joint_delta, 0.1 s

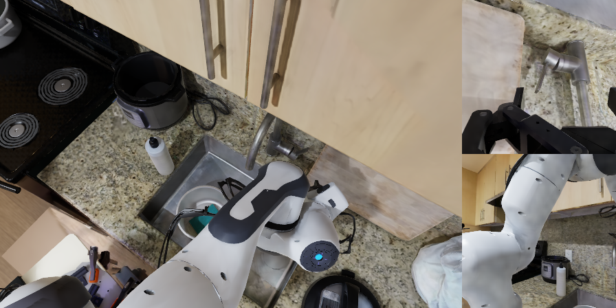R joints -61 30 44 -112 45 154 -93, 695 -185 343, 62 36 -70, -50 87 1, 88. Camera 328 -242 1135, 34 29 -89, 65 -76 0

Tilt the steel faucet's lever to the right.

R500502502503500501497500
